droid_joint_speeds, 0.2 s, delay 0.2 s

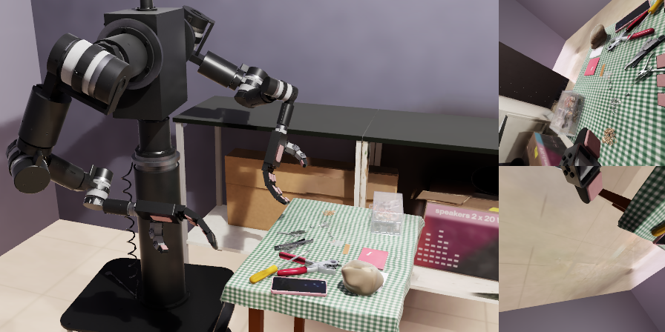R joints 64 -89 -131 -69 -135 59 94, 197 -300 76, 51 34 -79, 70 -70 15, 117, tips -38 84 166, 69 210 227, 65 238 202, 64 257 170. L joints 29 80 143 76 103 97 135, 569 200 193, 37 42 -83, -8 90 42, 117, tips -34 -91 164, 54 -218 212, 50 -245 187, 46 -262 153. Torso joints 11. Base. Camera 731 -1806 945, -17 92 -34, 98 18 0

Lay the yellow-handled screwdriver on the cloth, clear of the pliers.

[0.00, 0.00, 0.00, 0.00, 0.00, 0.00, 0.00, 0.00, 0.000, 0.000, 0.000, 0.000, 0.000, 0.000, 0.000, 0.000, 0.000, 0.000, 0.000, 0.000, 0.00, 0.00, 0.00, 0.00, 0.00, 0.00, 0.00, 0.04, 0.000, 0.000, 0.000, 0.000, 0.000, 0.000, 0.000, 0.000, 0.000, 0.000, 0.000, 0.000, 0.000, 0.049, 0.004, 0.03]
